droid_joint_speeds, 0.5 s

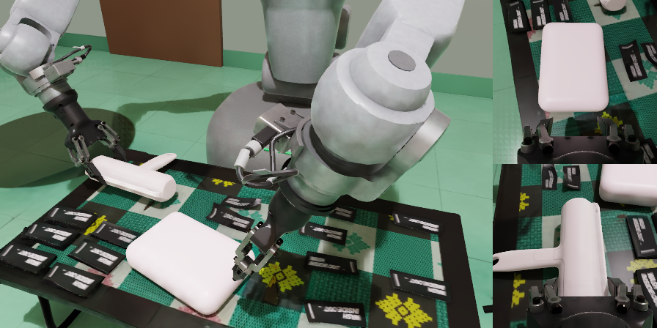R joints 20 29 -78 76 39 1 -56, 488 -265 41, 5 57 -82, 100 -7 0, 66. L joints -23 -79 78 -18 -38 -11 81, 657 101 92, -10 -40 -91, -97 24 0, 63. Camera 997 224 490, -78 -30 -55, -35 94 0

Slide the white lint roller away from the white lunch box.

[0.00, 0.00, -0.01, -0.12, -0.01, 0.12, -0.08, 0.75, 0.00, 0.00, 0.00, 0.00, 0.00, 0.00, 0.00, 0.34]
